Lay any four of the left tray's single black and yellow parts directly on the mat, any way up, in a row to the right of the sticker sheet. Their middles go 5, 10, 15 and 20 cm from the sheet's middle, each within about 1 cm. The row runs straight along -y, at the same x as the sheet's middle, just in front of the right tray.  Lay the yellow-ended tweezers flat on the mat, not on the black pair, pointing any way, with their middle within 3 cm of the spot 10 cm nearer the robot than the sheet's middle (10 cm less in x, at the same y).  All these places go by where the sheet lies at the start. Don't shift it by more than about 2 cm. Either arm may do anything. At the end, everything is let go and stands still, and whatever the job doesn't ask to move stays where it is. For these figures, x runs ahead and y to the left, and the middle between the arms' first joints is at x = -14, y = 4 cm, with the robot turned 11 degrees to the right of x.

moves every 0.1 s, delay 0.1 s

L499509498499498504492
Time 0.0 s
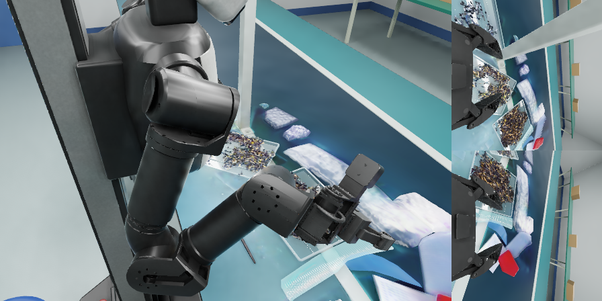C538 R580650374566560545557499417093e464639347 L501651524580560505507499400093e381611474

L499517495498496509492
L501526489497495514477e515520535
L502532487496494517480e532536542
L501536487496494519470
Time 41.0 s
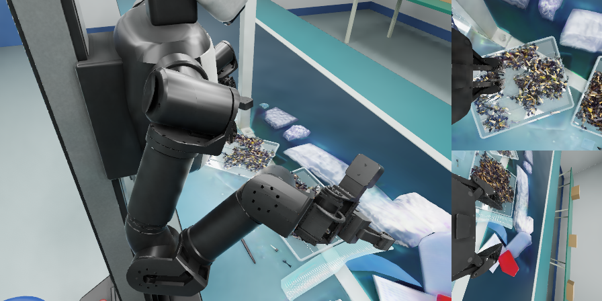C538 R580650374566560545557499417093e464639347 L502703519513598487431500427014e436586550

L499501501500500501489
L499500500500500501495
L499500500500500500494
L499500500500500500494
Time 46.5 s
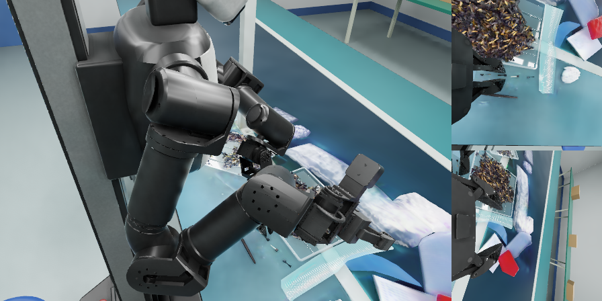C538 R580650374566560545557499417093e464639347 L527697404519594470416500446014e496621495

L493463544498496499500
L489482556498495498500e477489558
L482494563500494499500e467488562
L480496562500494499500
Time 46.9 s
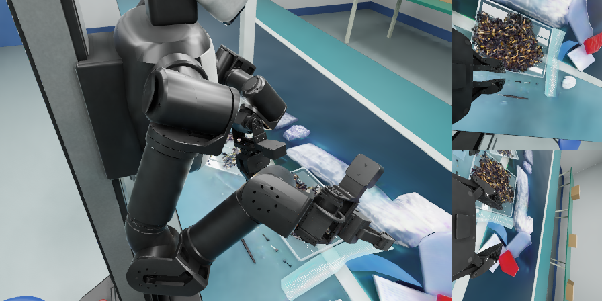C538 R580650374566560545557499417093e464639347 L523685423523593470419501441014e490617513

L480496562499494500500
L480496562499494500500
L481496562499494499500
L479497562499494499500
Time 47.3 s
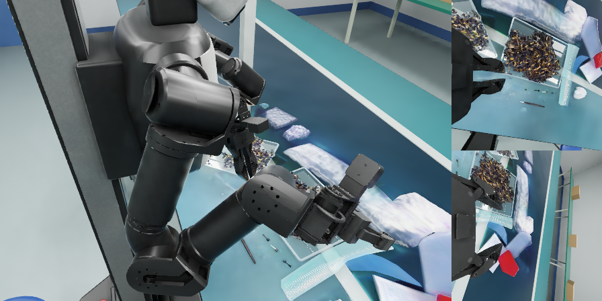C538 R580650374566560545557499417093e464639347 L516684448526592471424501435014e470609534

L476497562499493500505
L474497561499493500505
L472498560499494499505e430444520
L469498560499494500500
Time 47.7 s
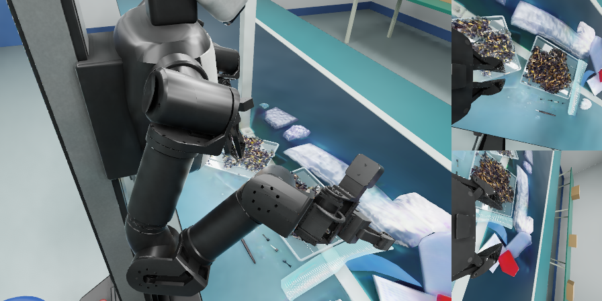C538 R580650374566560545557499417093e464639347 L507683474531591472430501429017e444591548

L464499558499493501500
L464501559500493501500
L458503556500493501500
L458502557500493501500
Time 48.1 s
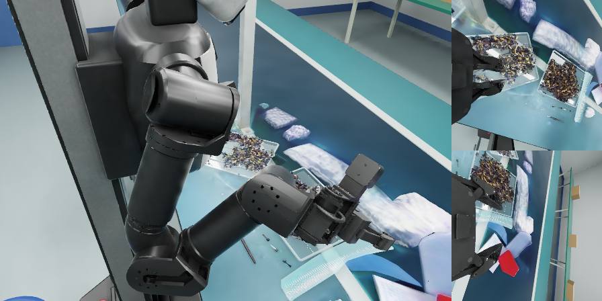C538 R580650374566560545557499417093e464639347 L496682497535590473435502424019e423566549

L453504554499493502500e488449486
L454504554499492501500e495459487
L449505551499493502500
L449504550500493501500
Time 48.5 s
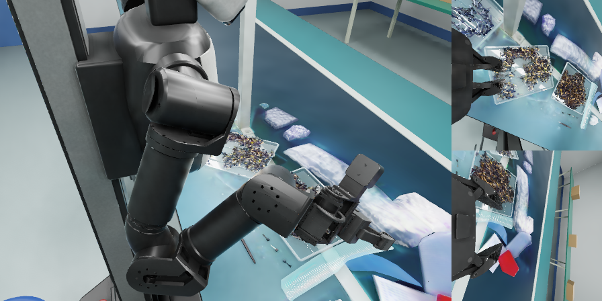C538 R580650374566560545557499417093e464639347 L479682518537589474442501419019e417547544

L449504548500493500500
L448504548499493500500
L448506548499493501500
L449507548500493500500e502511505
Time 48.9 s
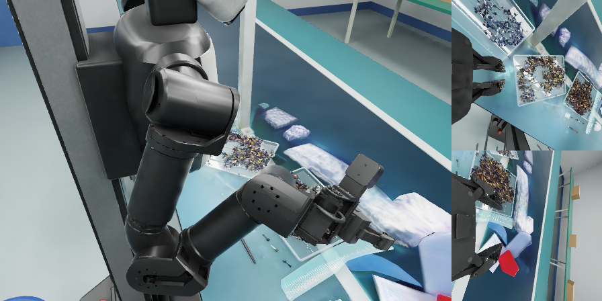C538 R580650374566560545557499417093e464639347 L459683537540589476449500414019e415544541

L455520543500494500500e505528512
L455533539499495501500
L472532522
L486526510
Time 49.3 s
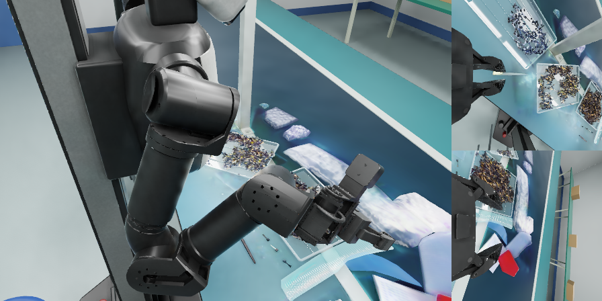C538 R580650374566560545557499417093e464639347 L442692553542588478455500411019e416554545

L499513502
L501503501
L502499502
L503499501
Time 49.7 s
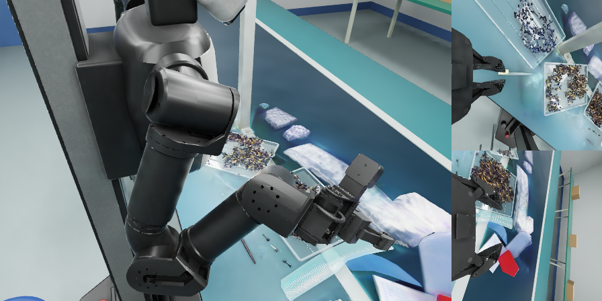C538 R580650374566560545557499417093e464639347 L440697554541588478455499411019e416561546

L503499501
L503499501
hold
hold
hold
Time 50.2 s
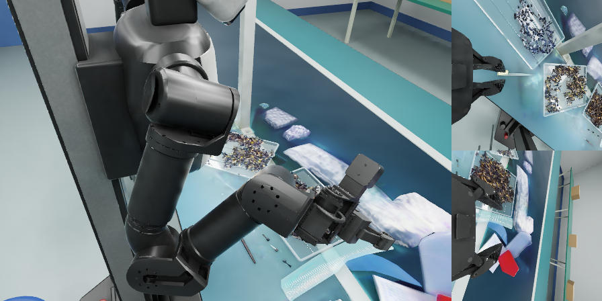C538 R580650374566560545557499417093e464639347 L440697554542588478455499411019e416561546

hold
L500502501501500500508
L501504501501500500508
L501505500500500500507
L500505501
L500505502
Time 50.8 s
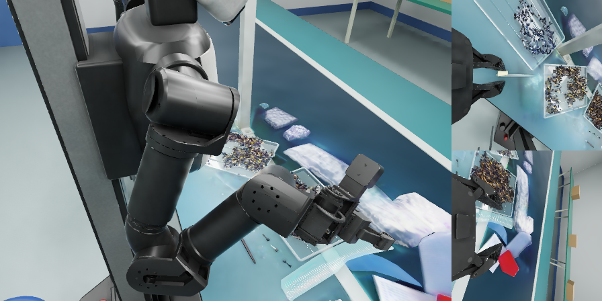C538 R580650374566560545557499417093e464639347 L441698555542588479456500410027e416562547

L501505501
L502505500
L501504500
L501504501
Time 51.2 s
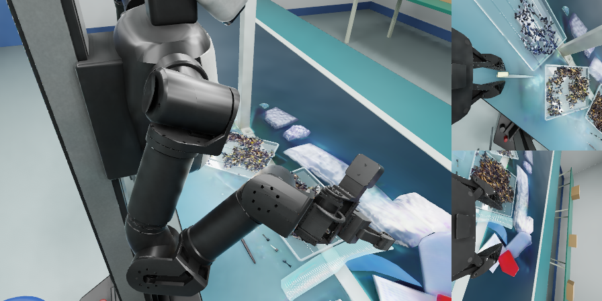C538 R580650374566560545557499417093e464639347 L441700556542588480456500410027e417564547

L501505501
L501505501
L501504500
L500504500
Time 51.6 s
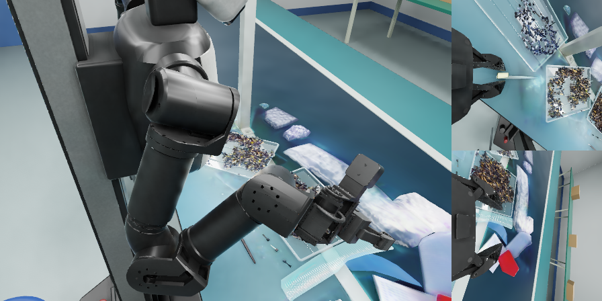C538 R580650374566560545557499417093e464639347 L442701556542588480456500410027e417565547

L500504499
L500504499
L500504499
L500504499
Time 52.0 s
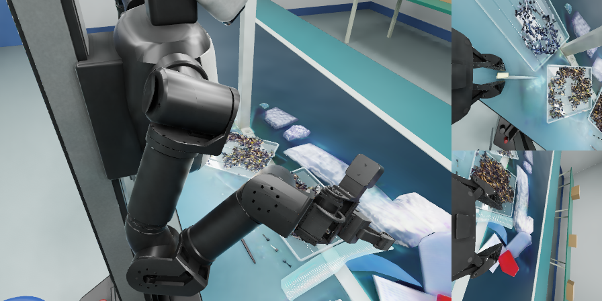C538 R580650374566560545557499417093e464639347 L442703556542588479456500410027e417567547

L500504500
L500504500
L500504499
L500504499
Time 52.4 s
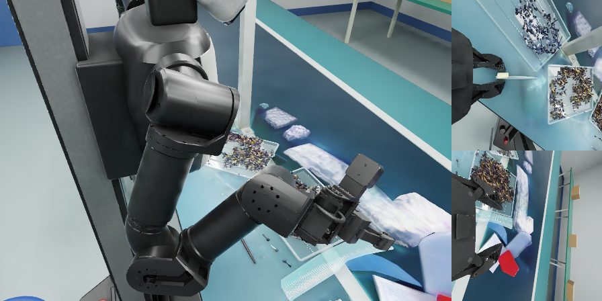C538 R580650374566560545557499417093e464639347 L442704556542588479456500410027e418568547

L500500500
hold
hold
hold
L500501500500500500472
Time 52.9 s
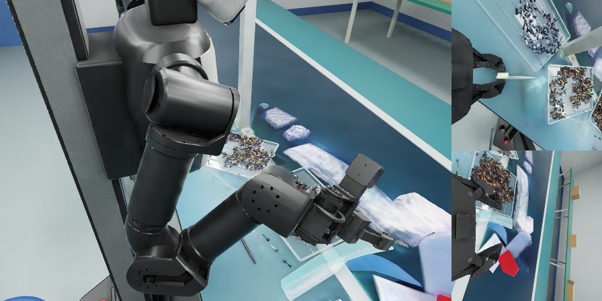C538 R580650374566560545557499417093e464639347 L442704556543588479456500410027e418569547

L500501500500500500472
L499501499500500500481
L500501498500500500482
L500501498500500500482
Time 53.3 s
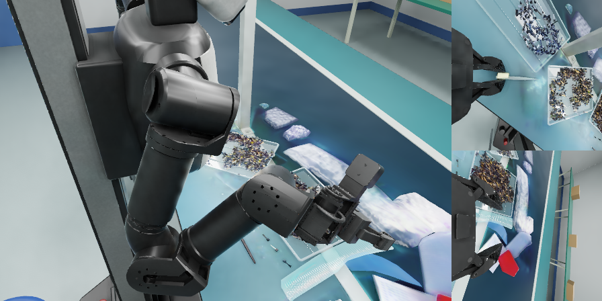C538 R580650374566560545557499417093e464639347 L442704557543588480456501410018e418569547

L500501498500501500482
L499501498
L499501498
L500501498
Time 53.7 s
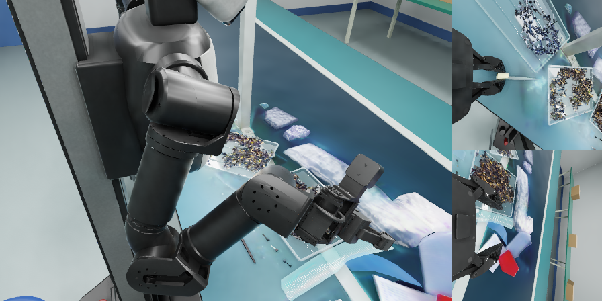C538 R580650374566560545557499417093e464639347 L442704557543588480456501410018e417568547

L500501498
L499494499
L499487498
L503463496500502500490
L508443492500503500490
L524451477500510499490
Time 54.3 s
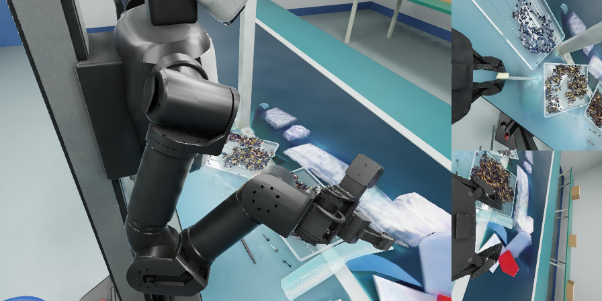C538 R580650374566560545557499417093e464639347 L441698554541588478454499411018e416562547

L536470458499518498490
L545485445498521497490e512481499
L543492446498521498490e515489502
L543495444498522499490
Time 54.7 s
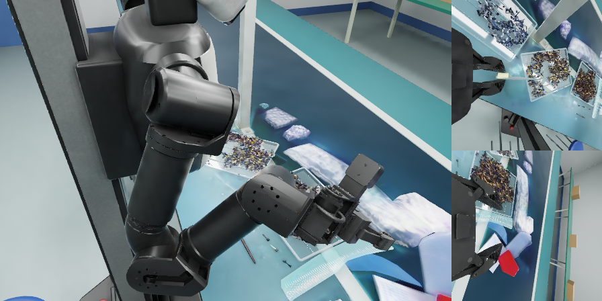C538 R580650374566560545557499417093e464639347 L455684538536588468433500425018e417546543

L543494444498522499490
L545494443498522498490
L545494443498521498490
L546494442497521497490
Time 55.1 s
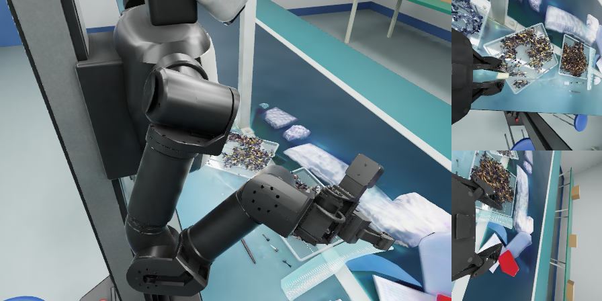C538 R580650374566560545557499417093e464639347 L471683516523587457414497450018e421549546

L546494443497522497490
L545494443498522497490e516545512
L546493442498522497490e518558509
L542494438498521498490
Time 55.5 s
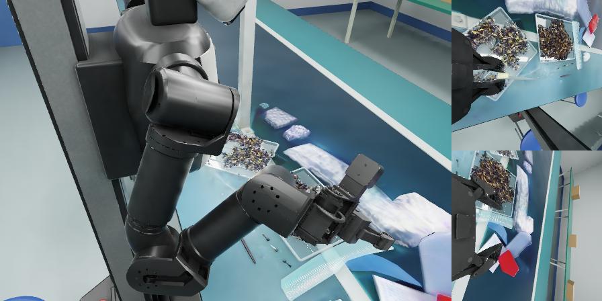C538 R580650374566560545557499417093e464639347 L487682493508586450402497479018e426565549

L541495436497519498490
L535495432497518498490
L530496432498516498490
L514498428499512500490e536575465
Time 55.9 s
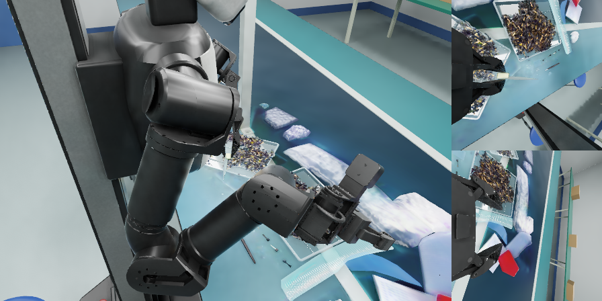C538 R580650374566560545557499417093e464639347 L500682469494586449400497507018e436597546

L502502427501509502490e537565459
L486508427501505503490
L479513431502503503490
L476531443501503503490
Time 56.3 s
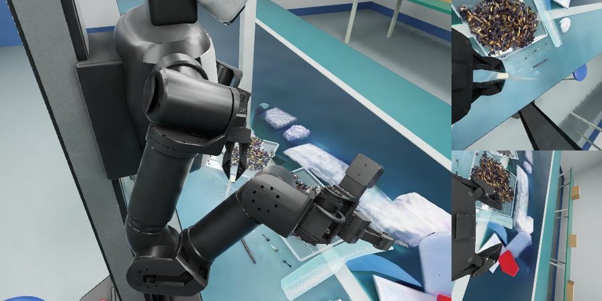C538 R580650374566560545557499417093e464639347 L501685443488587453401494516018e450622531

L480547454500503502490
L485542476
L489527487
L497513496
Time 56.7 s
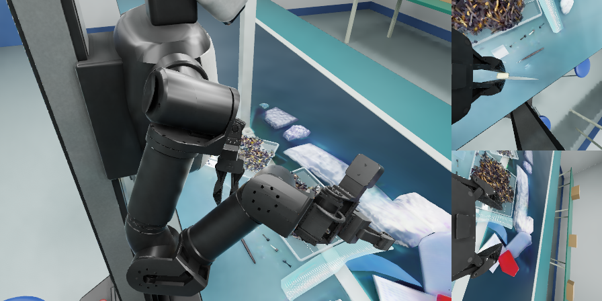C538 R580650374566560545557499417093e464639347 L495698428484587454402492518018e454631520

L498505499
hold
hold
L501504501501500500490
L502507502
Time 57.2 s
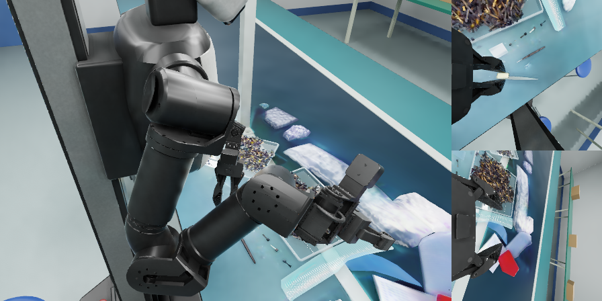C538 R580650374566560545557499417093e464639347 L495701427484588454402492518018e453632519

L502506502
L502504502
L502502501500500500514
L501501501500500500514
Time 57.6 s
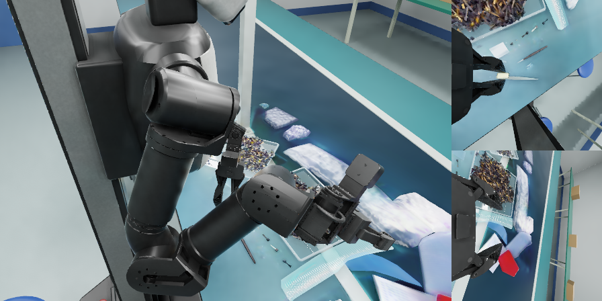C538 R580650374566560545557499417093e464639347 L495703428484588455402491518019e453632519

L501500500500500500512
L501500500500500500505
hold
hold
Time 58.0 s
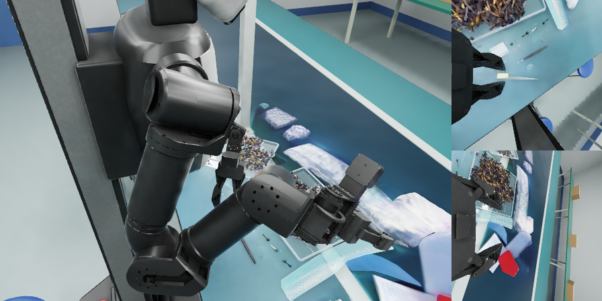C538 R580650374566560545557499417093e464639347 L495703427484588455402491518030e454632519

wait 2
L501491501
L502482502
L507464512500499499506
L511450522500499499506
L516447532500500499513
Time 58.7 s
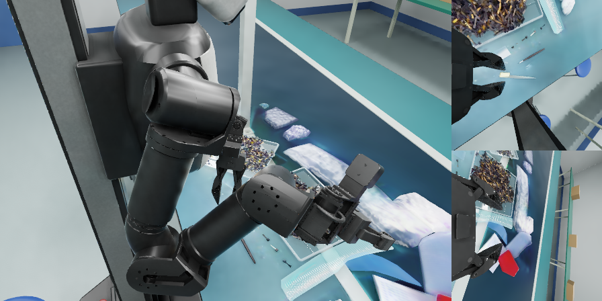C538 R580650374566560545557499417093e464639347 L496693431483588455402490518033e455629522

L517451538500500499511
L516463534501499498512
L512472526500499498507
L505486513
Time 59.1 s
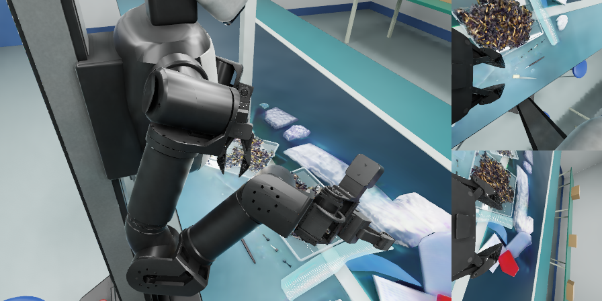C538 R580650374566560545557499417093e464639347 L501676444484588455402491518047e456621531

L503496506
hold
hold
hold
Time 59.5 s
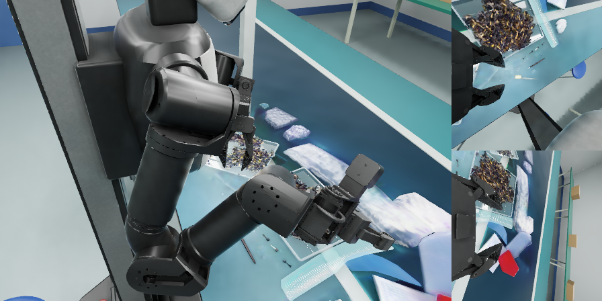C538 R580650374566560545557499417093e464639347 L503673446485588455402492517049e455619533

hold
hold
hold
hold
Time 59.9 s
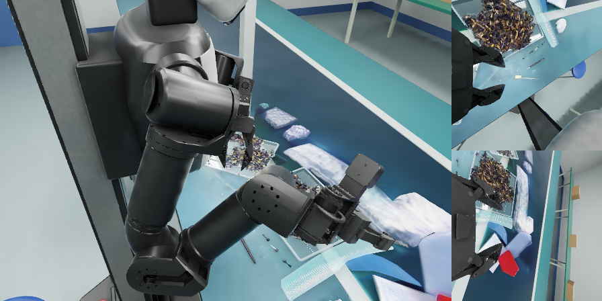C538 R580650374566560545557499417093e464639347 L502673446485588455402492517049e455619533

hold
hold
hold
hold
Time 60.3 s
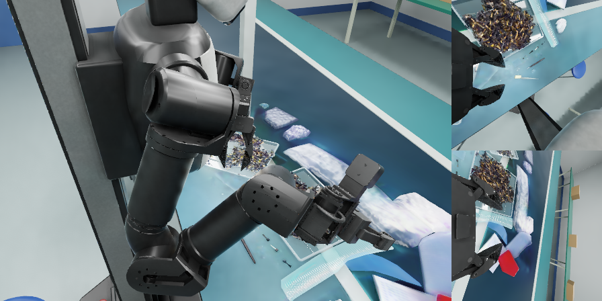C538 R580650374566560545557499417093e464639347 L502673446485588455402492517049e455619533

hold
hold
hold
hold
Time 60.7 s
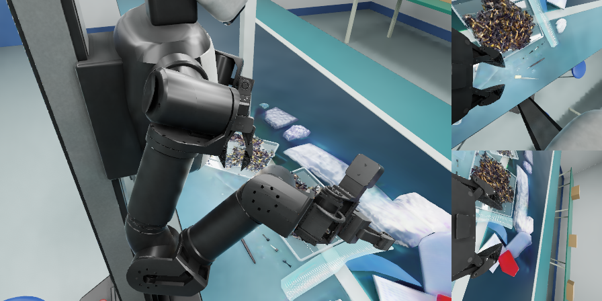C538 R580650374566560545557499417093e464639347 L502673446485588455402492517049e455619533

done
